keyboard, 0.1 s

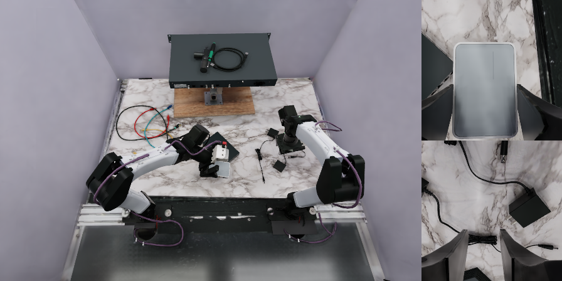R 318 846 435, 27 95 14, 15 11 -98, 36. L 25 838 340, 78 62 -12, -11 -6 -99, 70. Camera 933, 0 87 49, 100 0 0

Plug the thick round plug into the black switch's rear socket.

R> d14 k1 e1 x1 L> d10 e2 x12
